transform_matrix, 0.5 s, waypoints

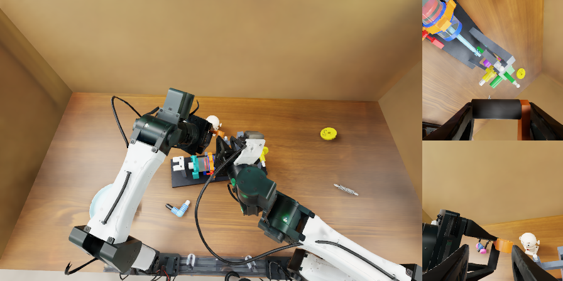R 293 8 392, 94 32 -15, 23 -88 -42, 39. L 348 59 318, 39 -50 -78, 75 -32 58, 47. Camera 12 40 895, 49 1 -87, 3 -100 0
right matrix: 0.268 0.228 0.936 0.293 -0.356 -0.880 0.316 0.008 0.895 -0.418 -0.154 0.392; gripper: 0.039
left matrix: 0.537 0.750 0.387 0.348 0.807 -0.322 -0.496 0.059 -0.248 0.578 -0.777 0.318; gripper: 0.047

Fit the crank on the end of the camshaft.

right matrix: 0.122 0.145 0.982 0.273 -0.541 -0.820 0.189 0.016 0.832 -0.554 -0.022 0.349; gripper: 0.040
left matrix: 0.530 0.747 0.401 0.349 0.811 -0.310 -0.495 0.062 -0.246 0.588 -0.771 0.321; gripper: 0.036
